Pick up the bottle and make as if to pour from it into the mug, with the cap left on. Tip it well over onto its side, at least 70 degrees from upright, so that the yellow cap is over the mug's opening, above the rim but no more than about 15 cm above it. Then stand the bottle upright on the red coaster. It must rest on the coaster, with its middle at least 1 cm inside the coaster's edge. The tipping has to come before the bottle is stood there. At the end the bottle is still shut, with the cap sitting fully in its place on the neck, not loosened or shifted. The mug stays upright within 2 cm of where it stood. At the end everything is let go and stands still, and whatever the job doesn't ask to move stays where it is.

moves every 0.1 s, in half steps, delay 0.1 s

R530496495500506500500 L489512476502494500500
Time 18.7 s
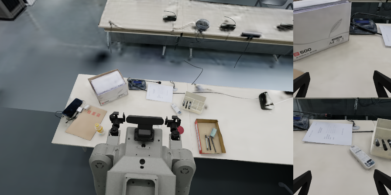C561 R564839391501539592600501498090e554826232 L442839398502537593600500498089e444826238

R561494485500512500500 L480526453504490500500
R579492482500516500500 L475536435502486502500
R575494478498516500500 L473544429500486502500e493460432
R569494479498514502500 L473536433502488500500e483460437
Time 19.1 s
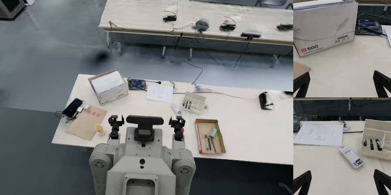C561 R575837389507538592600501492090e555825232 L438842391494532594600500506089e446822231

R569492481498514502500e512496491 L473532435502490502500
R573494481498514500500e516496493 L473532433502488502500
R571494481498514500500 L471532433502486502500
R573492481500514500500 L471530433502486502500e486460449
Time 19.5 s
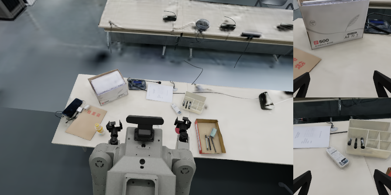C561 R589835386516538591598502482090e556825231 L433846380486528595599501514089e446815220

R573494479500514500500 L469528433502486502500e476460451
R571494479498514500500 L467526433502490502500
R571496481498514500500 L469526435502490500500
R571494483498516502500 L465526436502486500500
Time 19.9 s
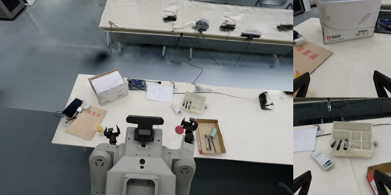C561 R604833383524538590597501474090e557825231 L427849368477525594597501524089e445808212

R571494483498516502500 L463526436502486500500e488464465
R571492483500516500500e516502505 L463524438502486500500e478464467
R571494483500514500500e520502505 L459522440502490502500
R573494483498512500500 L455520444502488502500
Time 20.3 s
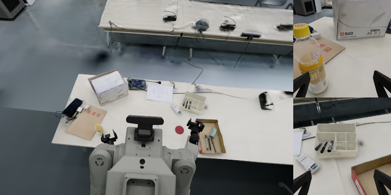C561 R617831380532538587593502464090e558826233 L419852357467521592594500533089e445802206

R573492483498514500500 L457520448502488502500
R544494492500510500500 L474518463500492500500e487482487
R532496494500508502500 L475516485500494500500e478498499
R532500492500506502500 L470510501502496502500
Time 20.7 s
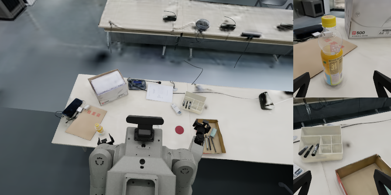C561 R629829377539538584590501457090e561826235 L412855348460520590591500541089e445798202

R534500490500506500500 L468510508502496502500
R532498490500506500500 L472506509502496500500
R522500495 L480506507502496500500
R520498495500504502500 L484506503
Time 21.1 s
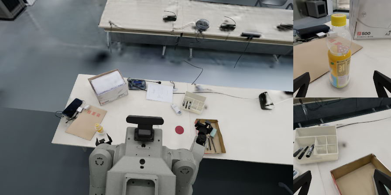C561 R634829376542538583589501455090e562827236 L407856349457518589590500543089e443799204

R518498495500504500500 L484508503500498500500
R518500495498506500500 L484506503500498500500
R518500495 L486506503500498500500
R518498493 L486504503
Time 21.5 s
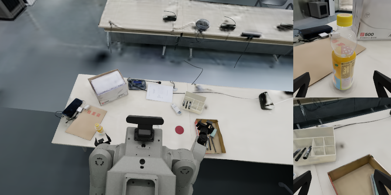C561 R637828375543538582588501453090e562827237 L404857350456517588589500545089e442801205

R512500495 L490506500
R506502496 L494504500
R502504496
R502504498
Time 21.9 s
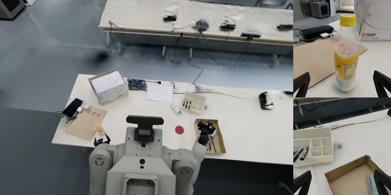C561 R639828375544538582588501452090e563827237 L403857350455517588589500546089e442801205

R502504498
R502502496
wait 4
L495520522
L488538545
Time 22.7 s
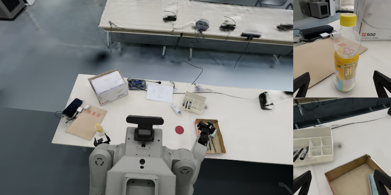C561 R639828375544538581588501452090e563827237 L402858350455517588589500546089e441802206

L487540555
L483532561
L481530559502498502500
L480530553
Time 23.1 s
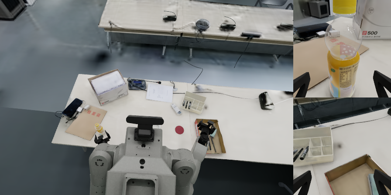C561 R639828375544538581588501452090e563827237 L400866360455517588589500546089e439810214

L490516537
L489508531
L487508527
L483512525
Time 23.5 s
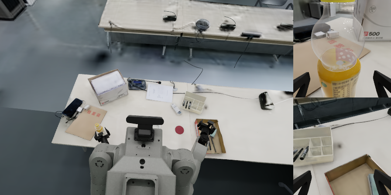C561 R639828375544538581588501452090e563827237 L397869367454516587589500546089e438816222

L487508525
L491502522
L493504516
L493506512
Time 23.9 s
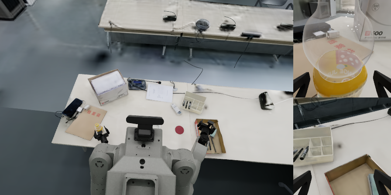C561 R639828375544538581588501452090e563827237 L395871371454516587588500547089e437818225

L493506512
L495506514
L495502512
L496500508
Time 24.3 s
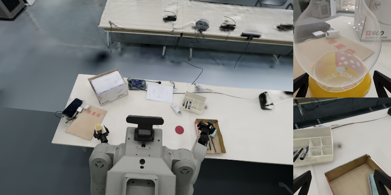C561 R639828375544538581588501452090e563827237 L394872373454516587588500547089e436819227

hold
hold
hold
L500502498498500498460
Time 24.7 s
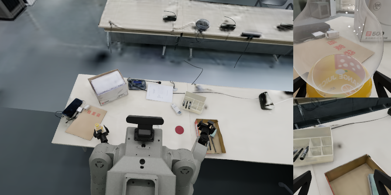C561 R639828375544538581588501452090e563827237 L394872374454516587589500547089e436820228

L500500500500500500460
L500498500500500500470
L502498500500500500484
L502498500500500500484
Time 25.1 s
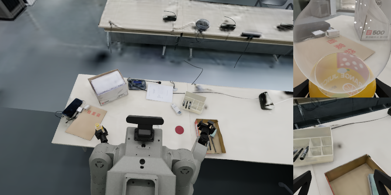C561 R639828375544538581588501452090e563827237 L394872374454517587588500547062e436820228

L500500500500500500484
L506466500
L514434501
L530410505
L540416504
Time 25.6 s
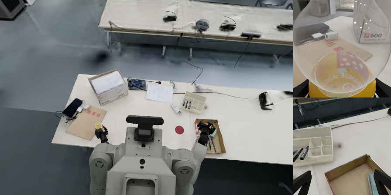C561 R639828375544538581588501452090e563827237 L395865375454518587589500546062e436819226

L528454501
L516482501
hold
L496500498
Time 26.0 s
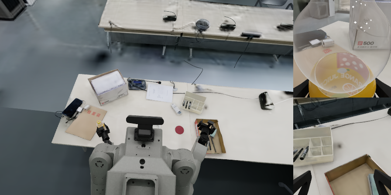C561 R639828375544538581588501452090e563827237 L400857375455518587589499546062e438817224

hold
hold
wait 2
L529496511502510500490
L559494519502522500490
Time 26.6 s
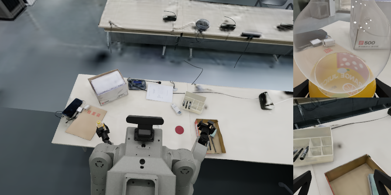C561 R639828375544538581588501452090e563827237 L400857375455517587589500546062e438817224

L579492524500528500490
L555492515500518500490
L549494516500518500490
L559496519500522500490
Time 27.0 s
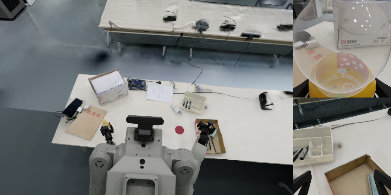C561 R639828375544538581588501452090e563827237 L412856378467517593594499533062e435817223

L577496524500528500490
L555496515500520500490
L549494518502518502490e494506508
L557494523504522504490e493508514
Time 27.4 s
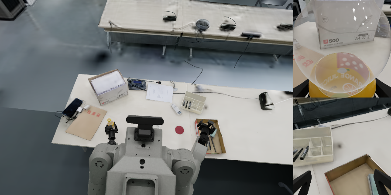C561 R639828375544538581588501452090e563827237 L424857381482517597598500519062e431817224

L577496526506526502490
L557498517504518502490
L549500518504518504490
L557500521504522504490
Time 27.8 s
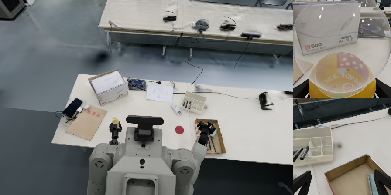C561 R639828375544538581588501452090e563827237 L436856385495514599600501505062e430818227

L573498527504528504490
L555498517504520502490
L549498518504518504490
L557500521504520504490
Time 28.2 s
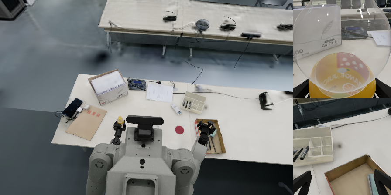C561 R639828375544538581588501452090e563827237 L448856388509512599599504490062e426820231

L575502524504526504490
L557498519504518502490
L549496520504518504490
L557500521504522506490
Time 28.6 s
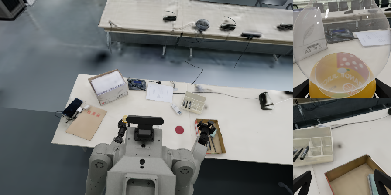C561 R639828375544538581588501452090e563827237 L459856392523510597597506477062e424823237

L573502525504528506490
L553498520504518504490
L549496520504516504490
L559500521504520506490
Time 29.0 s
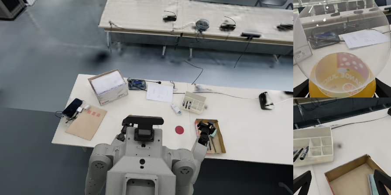C561 R639828375544538581588501452090e563827237 L471856395536509593592511463062e422825244

L575508522502528506490
L553500520502518504490
L545498522506516508490
L555502523511520512490
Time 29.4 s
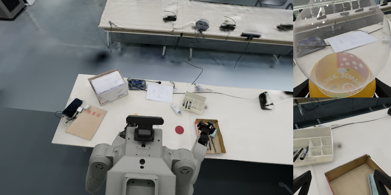C561 R639828375544538581588501452090e563827237 L483856398549508587586515451062e421828251

L565508519509524512490
L567500525515524515490
L567496527521526519490
L541498522515518513490
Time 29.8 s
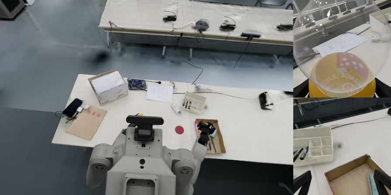C561 R639828375544538581588501452090e563827237 L496858401561507579575528440062e420830260

L533500518515514513490
L539498518521516519490
L549512512523520527490
L545502518527518527490
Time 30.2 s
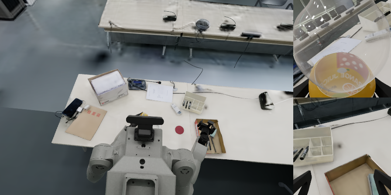C561 R639828375544538581588501452090e563827237 L505859403570507571562545435062e419832270

L533494520529514525490
L527498521529512527490
L523502515527512527490
L525500511527512527490
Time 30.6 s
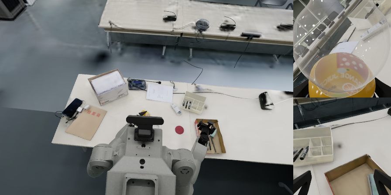C561 R639828375544538581588501452090e563827237 L512860406576507565544568441062e418832278

L521500511529510527490
L519498513529508529490
L515500511529506529490
L513498511527504527490
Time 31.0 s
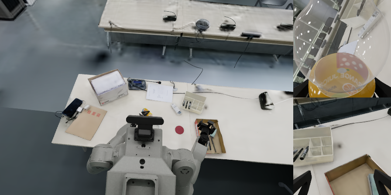C561 R639828375544538581588501452090e563827237 L517860407579510561524586454062e416832284

L506498510517502515490
L504500510517500517490
L506500508525500523490
L506500508529502529490
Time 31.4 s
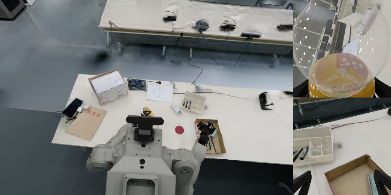C561 R639828375544538581588501452090e563827237 L519861408578513561509594467062e415832287

L506496508529502527490
L502492510525500525490
L502490510521500519490
L500490508512500509490
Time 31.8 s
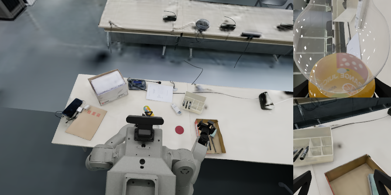C561 R639828375544538581588501452090e563827237 L521862408577517562490598485062e412831290

L498494506
L498494504
L500496504
L500496504
L500496504
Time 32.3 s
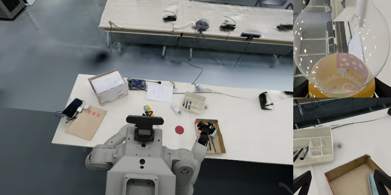C561 R639828375544538581588501452090e563827237 L521861408576517562487599488062e412831291

L500496502
hold
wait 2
L508496502486500493490
L518494503471500485490
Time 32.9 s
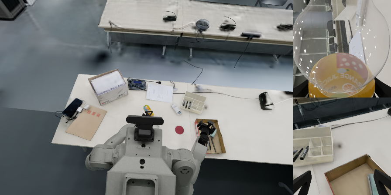C561 R639828375544538581588501452090e563827237 L520861409576517563488598487062e412831292

L536486502465500480490
L550478500467500478490
L570478493469502477490
L580480492469502479490
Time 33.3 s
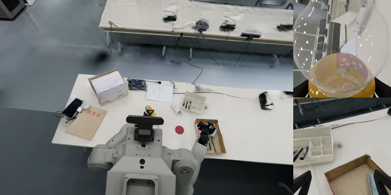C561 R639828375544538581588501452090e563827237 L526860409578522559500593464062e418832292

L556486495479502487490
L554486495483502489490
L558492491479500487490
L560496489477500487490
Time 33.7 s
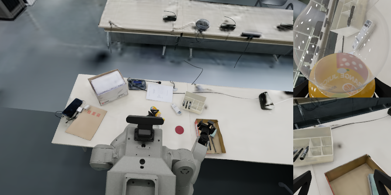C561 R639828375544538581588501452090e563827237 L538857408581523554509586450062e428834292

L573492483477502485490
L577492476475502485490
L567496481477500487490
L571498477477502487490
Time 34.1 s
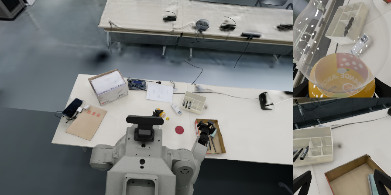C561 R639828375544538581588501452090e563827237 L550856406583524551517576437062e438836292

L573502473473502485490
L567504473475502487490
L569504469477502485490
L573504467475502483490
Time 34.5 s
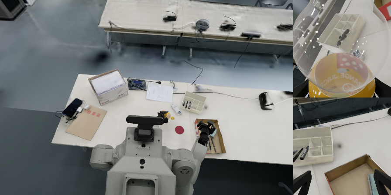C561 R639828375544538581588501452090e563827237 L562855402585524547523564427062e448836291

L567506469475502487490
Re496502502 L541506476486502493490e510498510
Re496502502 L516500489e477500523
L523508487490502494490
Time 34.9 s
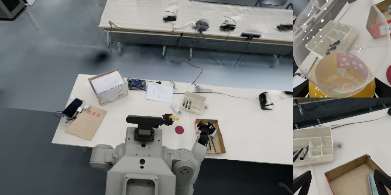C561 R639828375544538581588501452090e563827237 L573856396587523543527551419062e455836290

Re500500500 L510510502492500496490e497498518
L541508482484500491490
Re500500500 L539502476490504492490e505498514
L539502480488502493490
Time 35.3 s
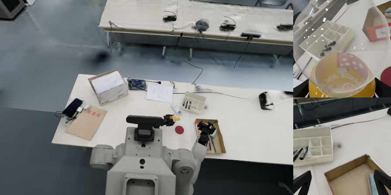C561 R639828375544538581588501452090e563827237 L577857395588523543530544415062e454835293

Re500500500 L521502487494504496490e495498518
Re500500500 L502504502e483500523
L524508489490502494490
Re500500500 L521510487492502494490e501498514
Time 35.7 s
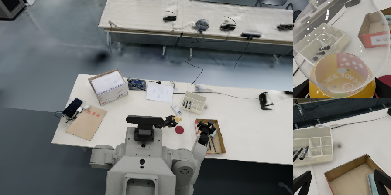C561 R639828375544538581588501452090e563827237 L581858393589522541530539413062e455835296

L545514472484502491490
Re500500500 L535508474490504492490e508498510
L533506480488502493490
Re500500500 L518500491494502494490e499498516
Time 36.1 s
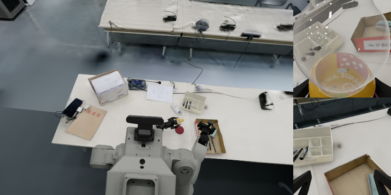C561 R639828375544538581588501452090e563827237 L587860389590521538532529410062e456835297

Re500500500 L506502498e487498525
L519512487490502494490
Re500500500 L516512489490502494490e503498514
L527518481486500491490
